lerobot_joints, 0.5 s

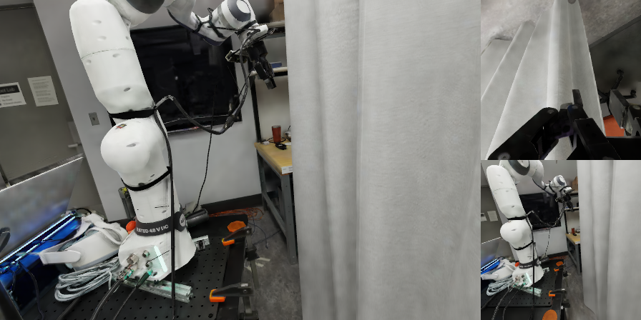R joints 13 -5 46 -104 -16 103 83, 343 444 475, 30 -12 -95, 36 93 0, 34. Camera 306 -537 478, -12 95 -29, 99 9 -14
{"j1.pos": 12.5, "j2.pos": -4.6, "j3.pos": 46.1, "j4.pos": -103.5, "j5.pos": -15.6, "j6.pos": 102.7, "j7.pos": 83.1, "grip.pos": 39}

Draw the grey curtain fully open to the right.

{"j1.pos": 17.5, "j2.pos": 4.4, "j3.pos": 50.6, "j4.pos": -97.3, "j5.pos": -44.2, "j6.pos": 95.2, "j7.pos": 99.1, "grip.pos": 40}
